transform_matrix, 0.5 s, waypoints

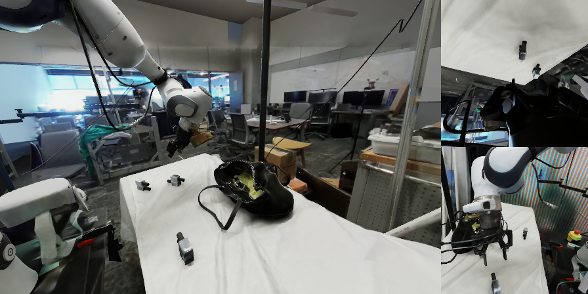R 513 258 180, -30 49 -82, -85 -52 1, 65. Camera 319 -472 435, 51 81 -30, 84 -54 -4
matrix: 0.420 -0.855 -0.305 0.513 -0.701 -0.519 0.489 0.258 -0.576 0.008 -0.818 0.180; gripper: 0.065

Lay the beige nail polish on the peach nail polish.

matrix: 0.430 -0.851 -0.303 0.512 -0.695 -0.526 0.491 0.258 -0.577 0.000 -0.817 0.182
